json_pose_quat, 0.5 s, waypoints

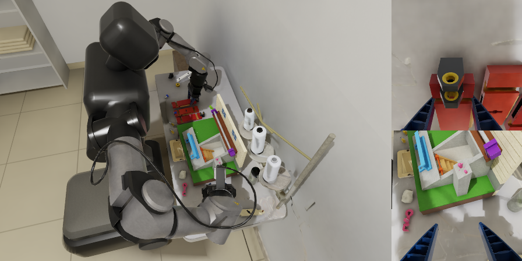R 289 -322 193, 18 68 -72, 98 -21 4, 52. L 310 314 28, -26 -1 -97, 5 -100 0, 42. Camera 115 -677 1085, 14 58 -80, 97 -23 0
{"right": {"position": [0.289, -0.322, 0.193], "rotation": [0.223, -0.717, -0.586, -0.304], "gripper": 0.052}, "left": {"position": [0.310, 0.314, 0.028], "rotation": [0.003, 0.991, 0.023, -0.131], "gripper": 0.042}}

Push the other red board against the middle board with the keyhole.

{"right": {"rotation": [0.223, -0.717, -0.586, -0.305], "gripper": 0.053}, "left": {"position": [0.309, 0.314, 0.017], "rotation": [0.002, 0.991, 0.022, -0.130], "gripper": 0.000}}
